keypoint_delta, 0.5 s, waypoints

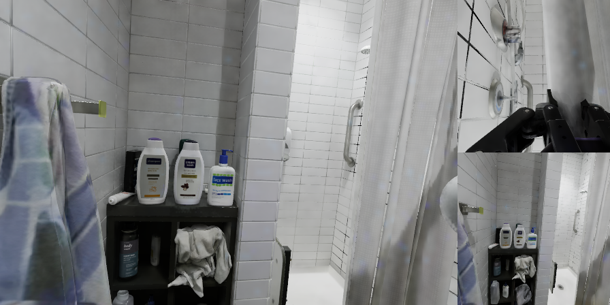R 977 -31 915, -8 53 85, -100 -1 -9, 24. Camera 269, 1 9 100, 100 -8 0

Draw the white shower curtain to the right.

R499501500536499504463500497
